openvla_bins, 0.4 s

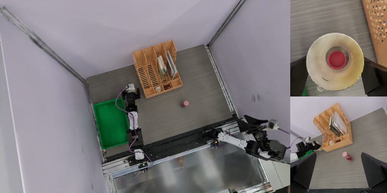R 572 128 1051, -37 -90 25, 80 -17 57, 89. L -117 -36 1499, -10 -69 71, 99 -10 3, 89. Camera 1534, 0 -20 -98

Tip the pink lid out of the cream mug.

128 128 128 128 128 128 255 128 127 128 129 127 128 255
